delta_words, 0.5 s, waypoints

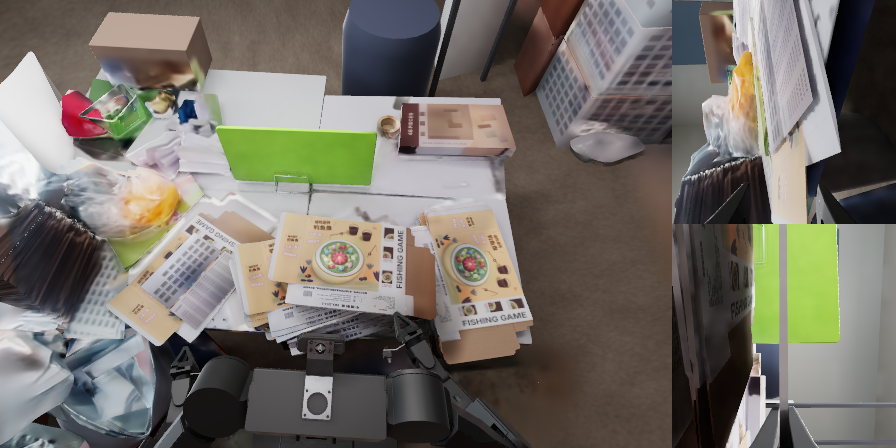R 207 1259 406, -46 -1 89, 0 -100 -1, 4. L -482 1357 312, -19 24 95, 5 97 -23, 33. Camera 1410, 1 86 51, 100 -1 0

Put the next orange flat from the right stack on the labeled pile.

R left 34 down 6 away 30 ccw 15 close 4 L down 1 tipaway 0 open 1
